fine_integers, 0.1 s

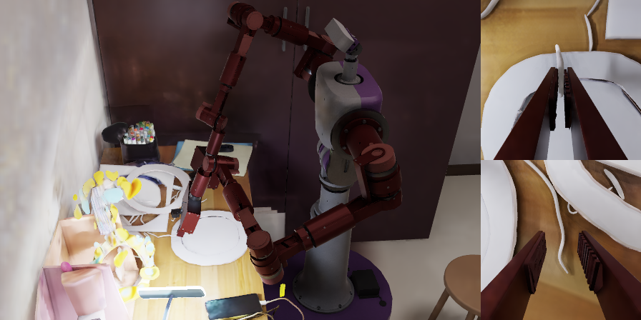R 491 -84 45, 34 13 -93, 33 -94 -1, 29. L 553 126 51, 34 -3 -94, -8 -100 1, 5. Camera 501 1496 1272, -9 -82 -56, -99 11 0
49071,-8406,4453,-29740,-5028,-5602,2923,55330,12576,5123,30702,-1141,5395,459

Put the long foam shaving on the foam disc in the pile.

49203,-8255,4402,-29986,-4570,-5490,3040,55341,12584,5119,30704,-1136,5395,0
